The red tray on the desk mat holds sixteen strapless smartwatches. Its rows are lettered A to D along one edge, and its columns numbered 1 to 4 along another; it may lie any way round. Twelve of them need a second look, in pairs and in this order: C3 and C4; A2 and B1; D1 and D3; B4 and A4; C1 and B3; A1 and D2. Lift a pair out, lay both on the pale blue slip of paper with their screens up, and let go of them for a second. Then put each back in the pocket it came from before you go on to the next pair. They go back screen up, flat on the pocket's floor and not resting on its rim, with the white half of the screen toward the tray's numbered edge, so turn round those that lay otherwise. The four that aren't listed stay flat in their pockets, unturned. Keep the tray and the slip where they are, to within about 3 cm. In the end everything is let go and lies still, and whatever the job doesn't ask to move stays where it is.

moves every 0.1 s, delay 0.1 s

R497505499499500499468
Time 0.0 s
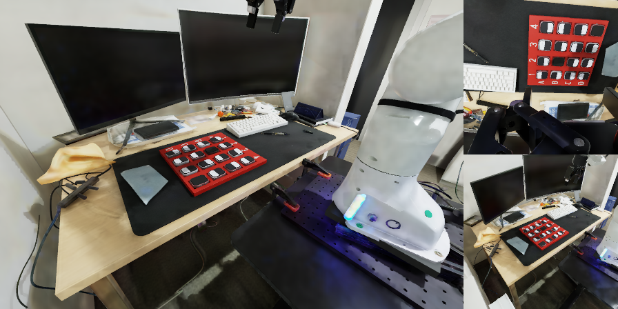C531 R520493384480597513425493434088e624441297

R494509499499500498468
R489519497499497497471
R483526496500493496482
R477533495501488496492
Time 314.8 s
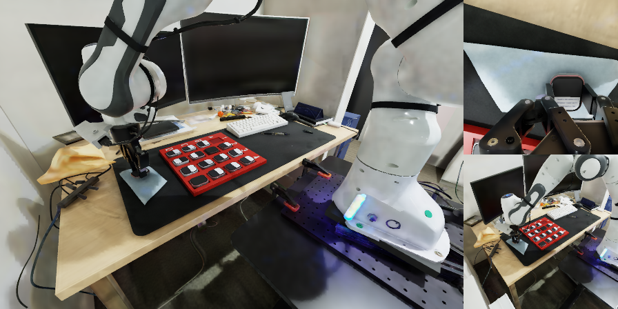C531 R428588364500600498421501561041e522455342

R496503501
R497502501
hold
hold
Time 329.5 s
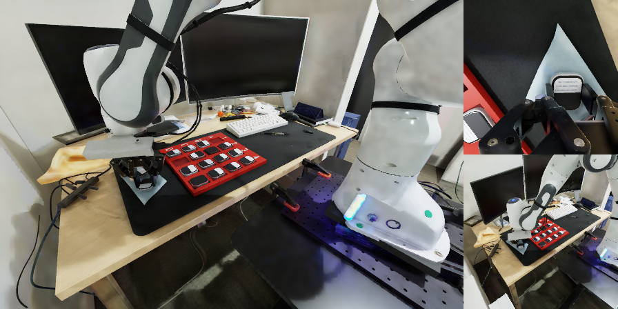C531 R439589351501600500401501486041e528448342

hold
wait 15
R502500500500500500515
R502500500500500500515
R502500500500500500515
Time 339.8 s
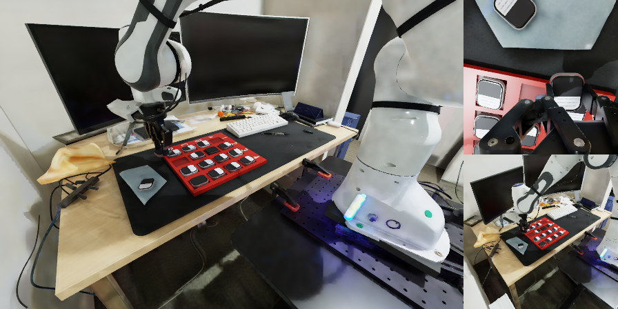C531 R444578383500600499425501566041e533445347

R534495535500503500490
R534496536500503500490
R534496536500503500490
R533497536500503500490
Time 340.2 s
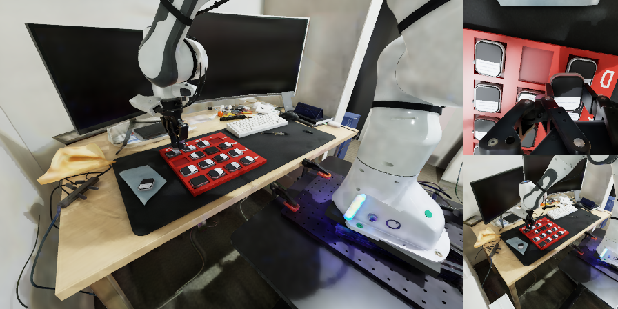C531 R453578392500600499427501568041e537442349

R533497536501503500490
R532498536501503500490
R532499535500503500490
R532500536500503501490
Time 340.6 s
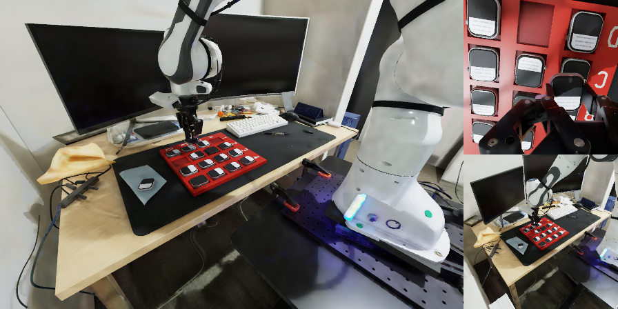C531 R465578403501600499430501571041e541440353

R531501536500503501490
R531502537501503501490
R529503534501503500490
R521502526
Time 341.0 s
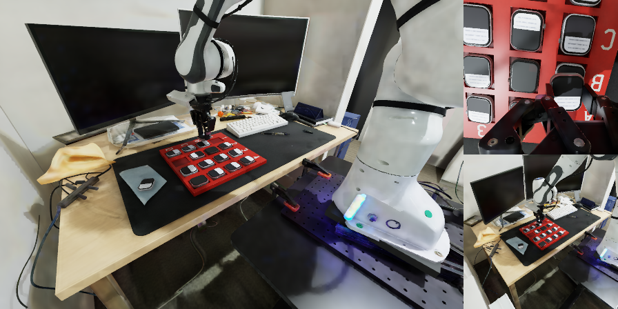C531 R475579413500600499433501574041e544439356

R516503522500502500490
R513503519
R509503516
R508505515501502500490
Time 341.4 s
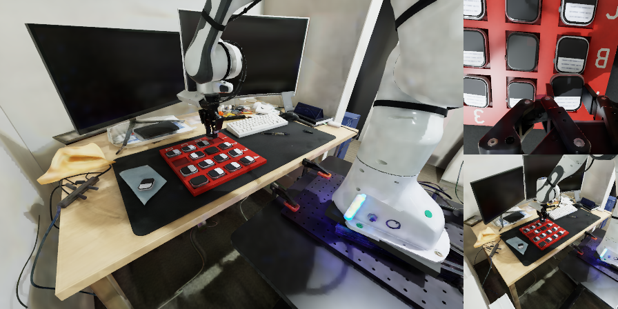C531 R481580419500600499434501576041e545439358

R507506514
R505506512
R503508511500502500490
R501510510500503500490
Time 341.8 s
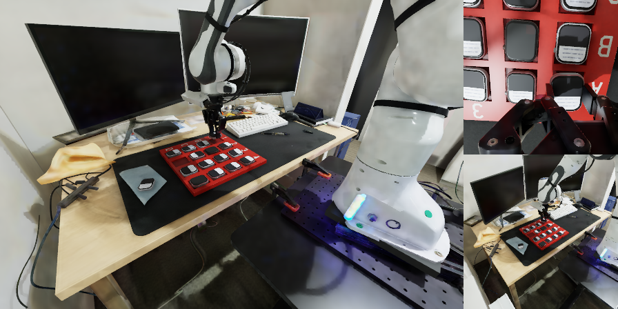C531 R484581421500600499436501577041e546439359

R499510510
R498511509
R497511508501501499490
R497511508
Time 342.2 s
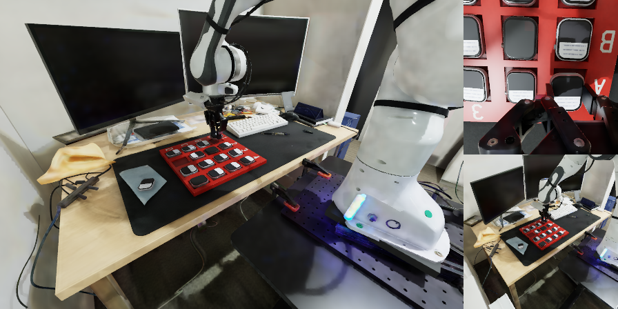C531 R485582422500600499438501578041e546439359

R496510508
R496508508
R495507507
R495506507
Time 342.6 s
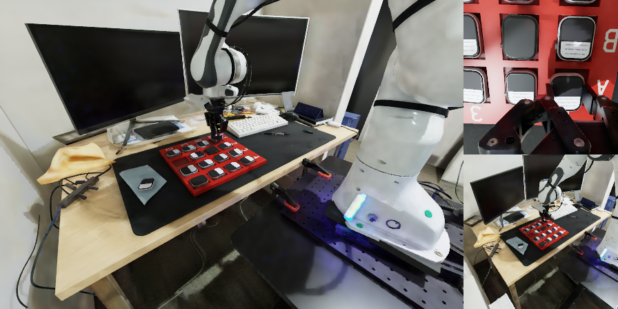C531 R486584422500600499438501578041e545440360

R495506507
R495506507
R495505507
R495505507
R495505507
R495504507
R495503506
R497502505
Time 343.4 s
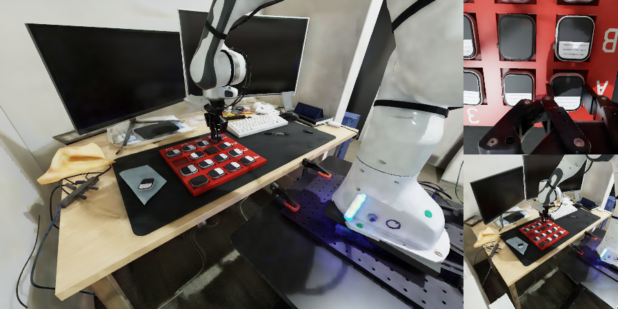C531 R485585422500600499438501579041e544441360

R498501503
hold
hold
R501498498
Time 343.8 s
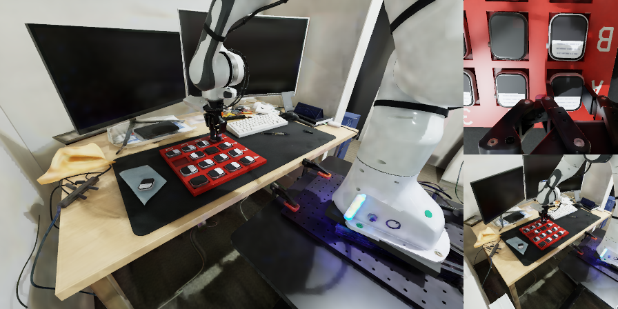C531 R484586424500600500438500579041e543442361

R501498498
R502499498
R502499498
R502499498
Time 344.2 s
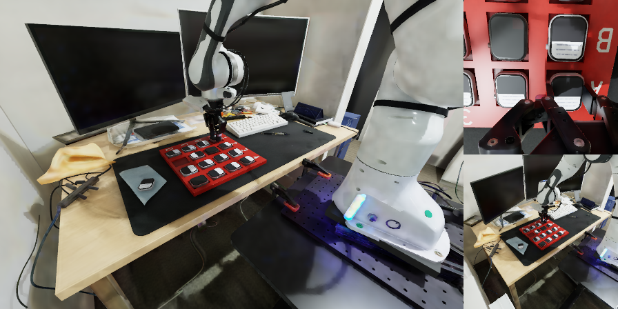C531 R484586424500600500438500579041e542442361

R502499498
R502499498
R502499498
R502499498
R502499498
R502499498
R502499498
R501498499
R501498499
R500498499
R500498500
R500499500
R500500500
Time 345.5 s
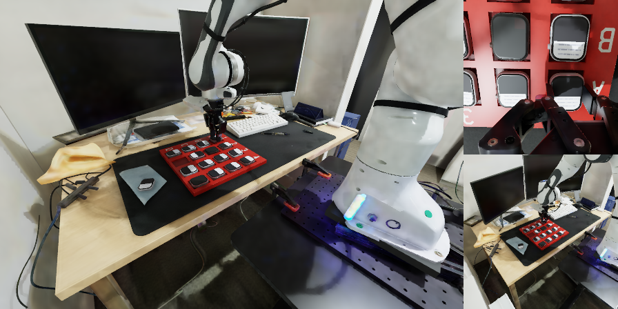C531 R484586424501600500438501579041e543442361

R500502500
R500503500
R500504500
R499504501
R498504501
R498505502
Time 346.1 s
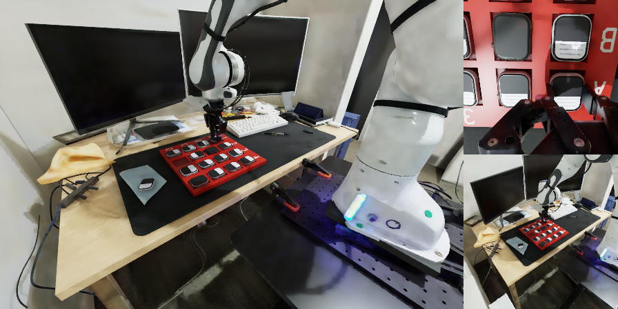C531 R485586423501600499438501579041e543442360

R498505502
R498505502
R498505501
R498506501
R498505501
R498505502
R498505502
R498505502
R497505502
R497504502
R496502503
R496502503
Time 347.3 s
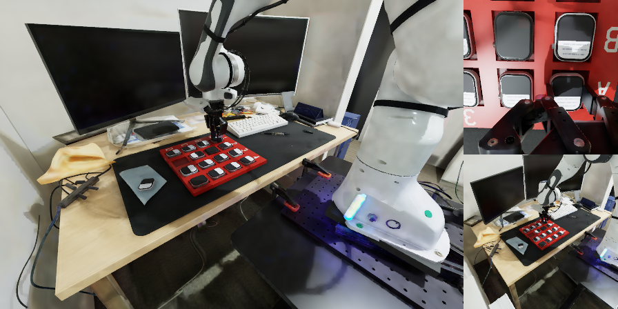C531 R485587423501600499438502579041e542442361

R497502502
R498501502
R499500502
hold
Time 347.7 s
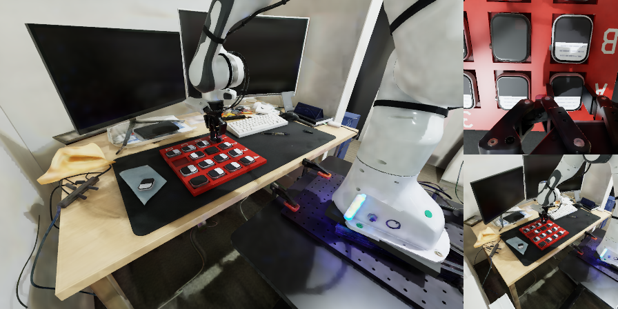C531 R484587423501600500438501579041e542442361

hold
hold
hold
hold
R501500500500501500515
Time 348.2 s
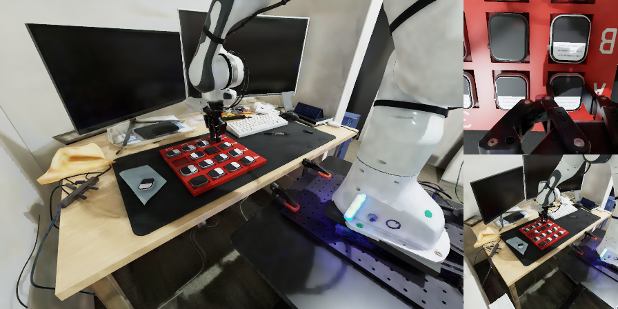C531 R484587424500600500438501579041e542443361

R501500500500501500515
R501500500500501500515
R500500499500501500506
hold
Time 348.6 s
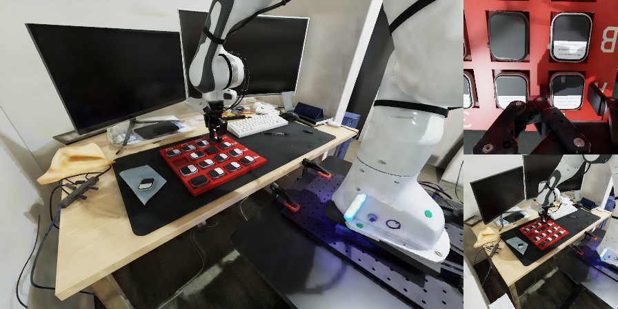C531 R485588424501600499438501579056e542443361

R499499499
R499499499
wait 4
R500493499
R500488499
R496482491500498500500
R492476483500495500500
R488476471500492499510
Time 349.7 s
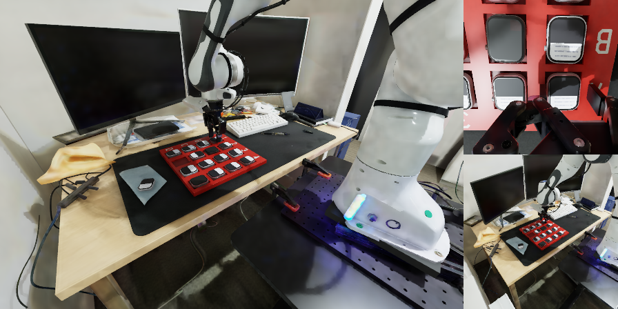C531 R483586424499600500438499579056e542442361

R487478462499489498510
R488482455499487497508
R490486453499486497500
R491488454499486497500
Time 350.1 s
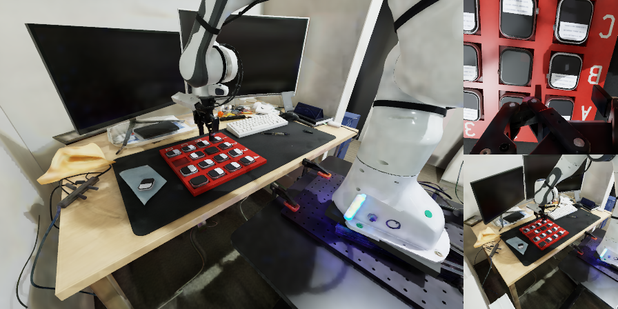C531 R475581415498600500431498572066e543440357

R492490455499486497500
R492490457499486497500
R492491457500486497500
R492492458500485497500
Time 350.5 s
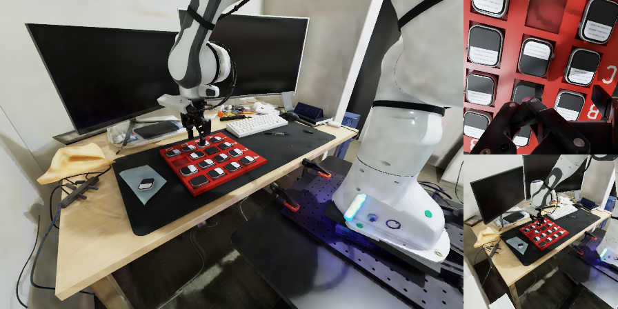C531 R467580403497600500422498563066e542439353

R492492458500485496500
R491493458500485496500
R491494459500485497500
R489494461500484497500
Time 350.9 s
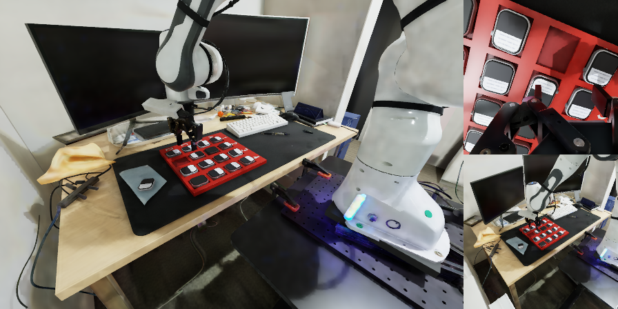C531 R460580390498600500415498552066e541439349

R488495462500484497500
R486496463501484497500
R486498464501484496500
R485500464501483496500
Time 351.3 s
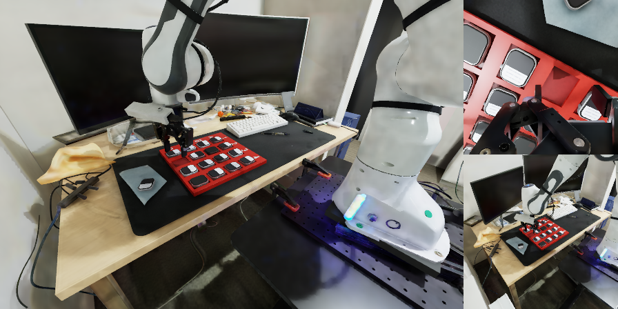C531 R454579377497600499409497541066e540439346

R484503465501483496500
R483506466501483496500
R482508466501483496500
R482510467501483496500
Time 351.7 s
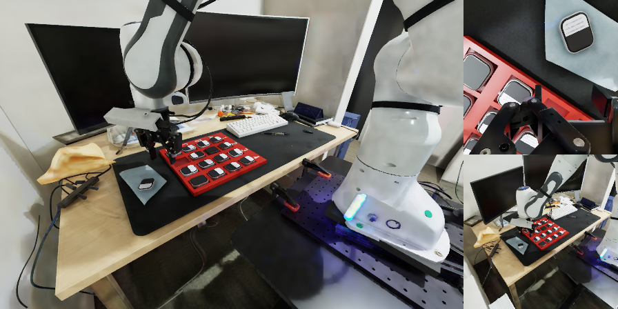C531 R447579365497600499404497528066e538440343

R483511469501484496500
R488510479501487496500
R490511484502487496500
R492511488502487496500
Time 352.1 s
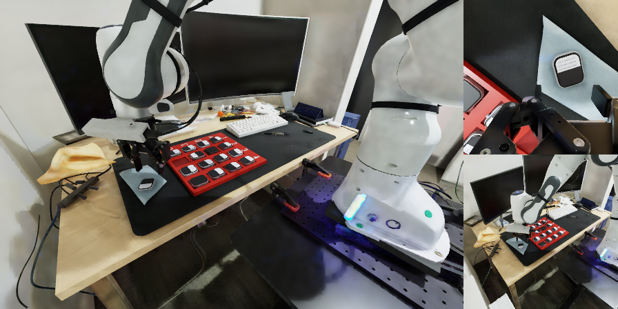C531 R442581356497600498402497517066e534442341

R495510492502488496500
R497511494502488496500
R499512496502487497500
R500511499502488497500
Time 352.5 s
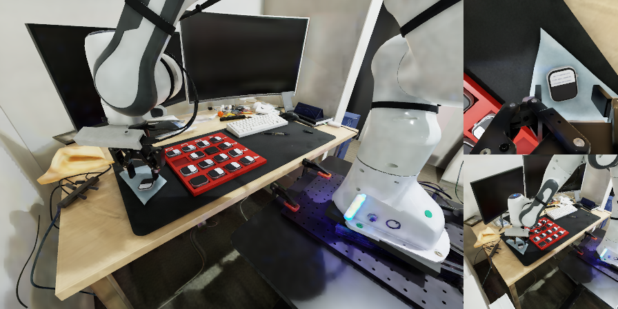C531 R439583351498600499400498507066e531445340

R501511501501487497500
R501511503501487497500
R501510504501488498500
R501509505502488498500
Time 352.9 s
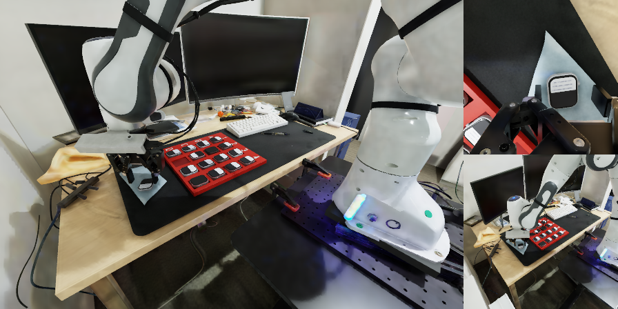C531 R438586350499600499400499499066e530446340

R501509505502489498500
R501508505501490499500
R501507505501492499500
R501506506501493499500
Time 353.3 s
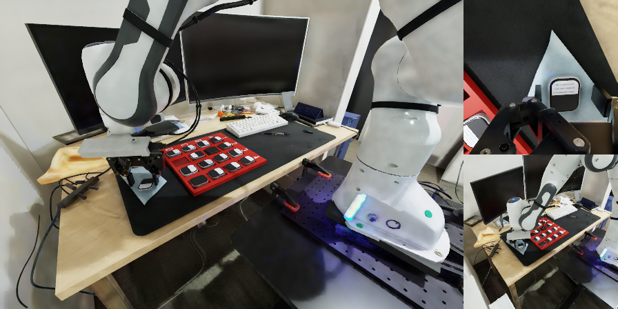C531 R439588350500600499400500491066e529448341

R500505506501495499500
R499505505501495499500
R499504505501496499500
R500504505501496499500
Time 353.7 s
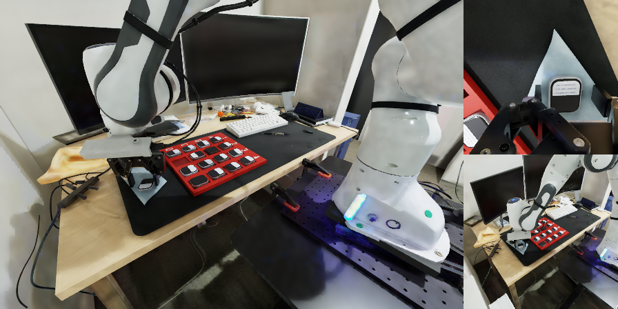C531 R439589350500600499401500489066e528448341

R501504505501496499500
R501503505501496499500
R501503505501497500500
R500502503
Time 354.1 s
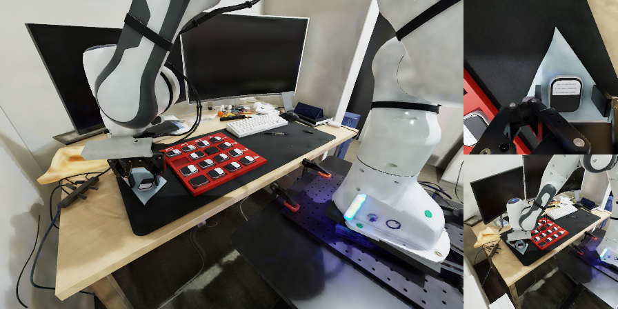C531 R439589351500600499401500487066e528448341

hold
hold
hold
hold
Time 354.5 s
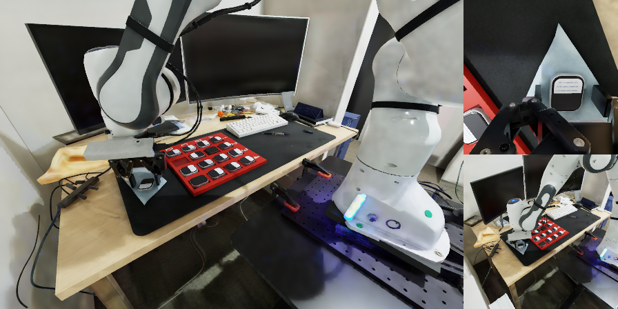C531 R439590351500600500401500486066e528449342

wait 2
R500500501500500500462
R501500501500500500462
R501500500500500500465
R501500500500500500476
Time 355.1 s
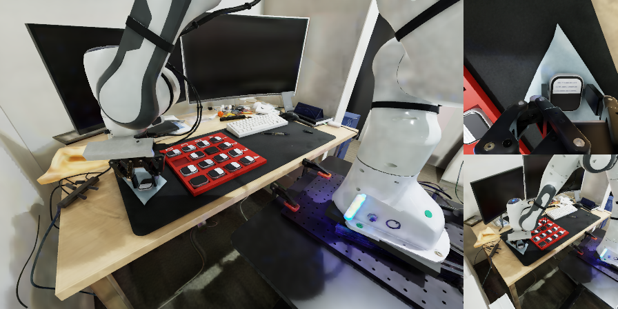C531 R438590351500600500401500486047e528449342

R501500500500500500486
R501500500500500500487
R501500500500500500487
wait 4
R501494500
R501489500
R502483502500495500490
R502477503500490500490
R505475507500483499490
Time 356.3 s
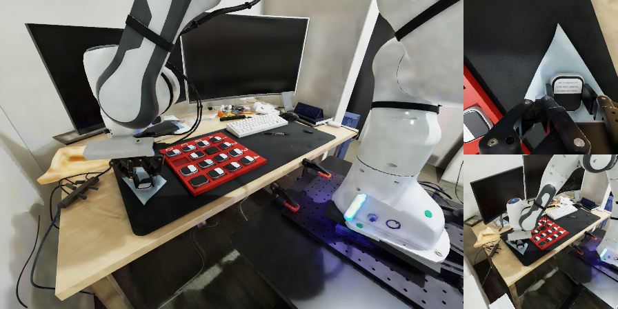C531 R438589351500600500401500483041e528448342

R510474509500478499490
R515477512500475498490
R519480514500473497490
R521482515501472497490
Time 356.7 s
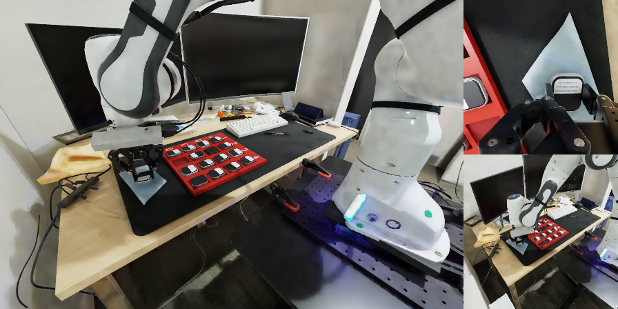C531 R438584355498600500407498463041e531446344

R521484515501472497490
R521485515501472497490
R520486515500472497490
R520487515500472497490
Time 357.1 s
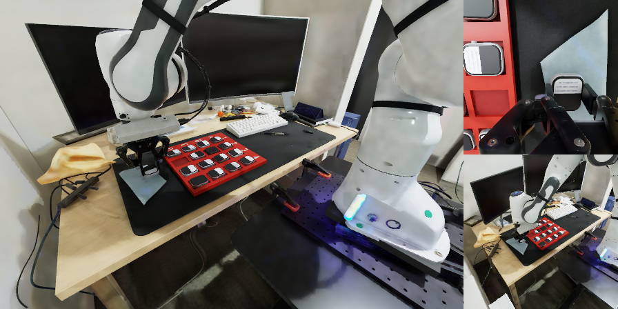C531 R441582360498600500422499438041e534444347

R520488515500472497490
R520488516501472497490
R520489516501471498490
R520489516501471498490
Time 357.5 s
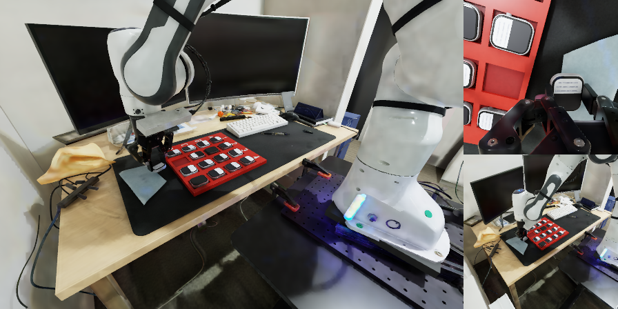C531 R444581365499600500442499418041e536443350

R520490516500471498490
R519491516500472498490
R518492516501472499490
R517493516501472499490
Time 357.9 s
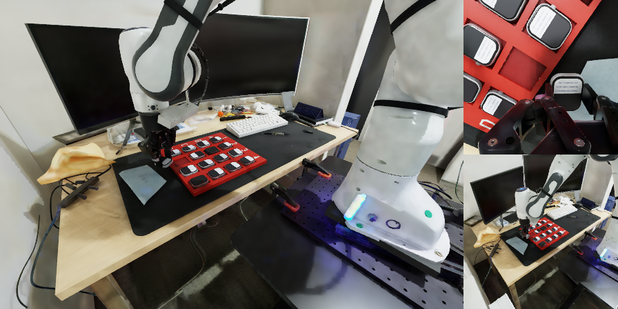C531 R448581370500600500468499405041e539442353

R517493515501472499490
R515494515501472500490
R515495516501471500490
R514496516501471500490
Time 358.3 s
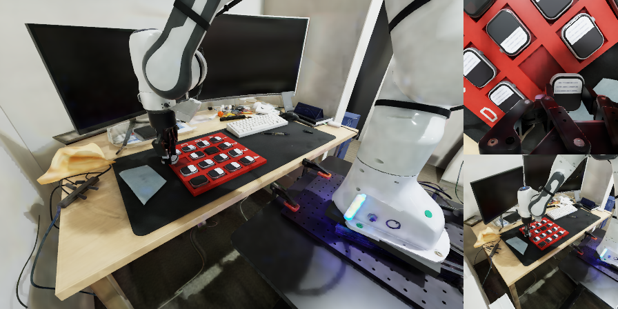C531 R452581375501600500497500400041e541441356

R514498516500471500490
R512500514500473501490
R510501512500475501490
R508501508501480501490
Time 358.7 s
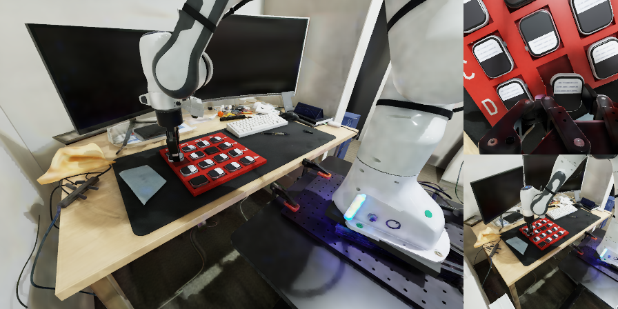C531 R455582380501600499525499403041e542441359

R505503504501480501490
R503505502501479501490
R501504500500482500490
R500505500500483500490
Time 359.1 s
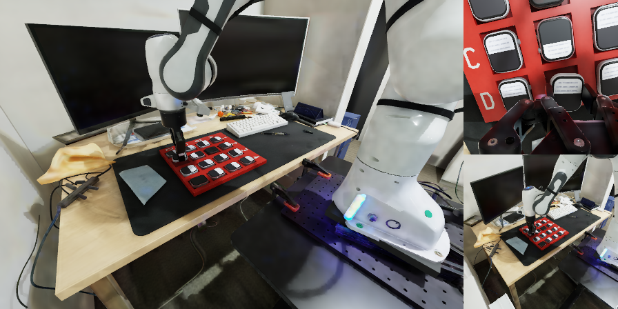C531 R457583381501600500545500411041e543441360

R499505500500484500490
R498505501500487501490
R498504501500490501490
R498503501500494501490
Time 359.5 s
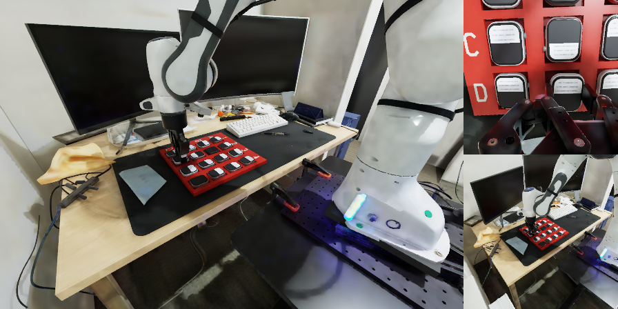C531 R458585381501600500558500418041e543442362

R498502501500497501490
R497501501
R497500500
R498500501
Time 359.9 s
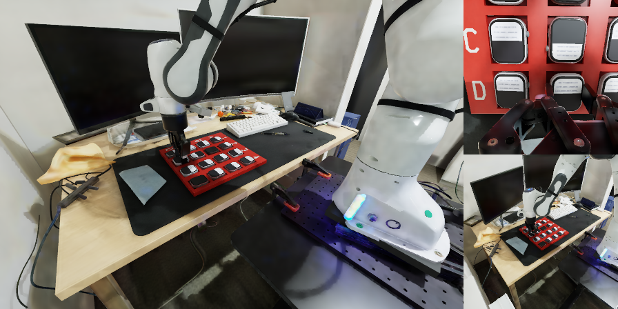C531 R458586381501600500561500420041e543443362

R498500501
R498500501
hold
hold
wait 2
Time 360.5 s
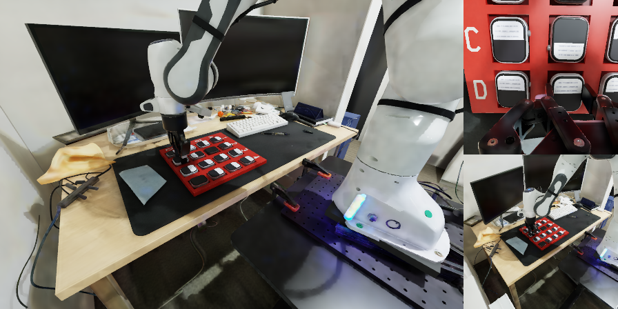C531 R457586381500600500561500421041e543443363

hold
R499501500
R499502500
R499503500
R499503501
R498503501
R498502501
R498502502
